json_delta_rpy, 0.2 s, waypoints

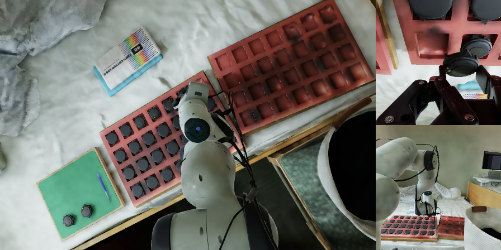R 212 -675 91, 25 -48 -84, 87 49 -2, 45. Camera -6 -457 1137, 20 -8 -98, -98 -2 -20

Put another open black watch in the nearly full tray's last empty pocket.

{"arm": {"position": {"x": -27.2, "y": -23.5, "z": 0.5}, "rotation": {"roll": 0.5, "pitch": -0.8, "yaw": -3.4}, "grip": 0.06}}
